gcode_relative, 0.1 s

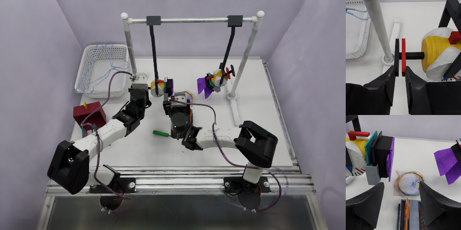R 332 12 203, 100 2 0, 2 -100 9, 57. L 381 172 198, 96 1 -27, 1 -100 -1, 17. Camera -177 35 956, 50 0 -87, 0 -100 0

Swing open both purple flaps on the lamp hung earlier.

T1 G91 G1 X-0.1 Y0.4 Z0.1 A0.0 B0.0 C0.0 S56.2
T2 G91 G1 X0.0 Y0.0 Z0.0 A0.0 B0.0 C0.0 S0.0
